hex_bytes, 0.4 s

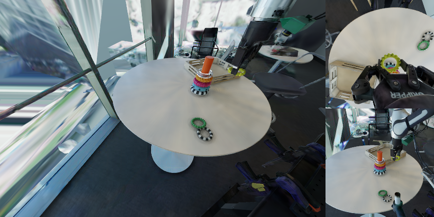R 327 200 422, 2 100 -2, -81 0 -58, 65. Camera 371, 1 72 69, 100 -1 0

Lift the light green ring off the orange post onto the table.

8F17C7A38800800800752
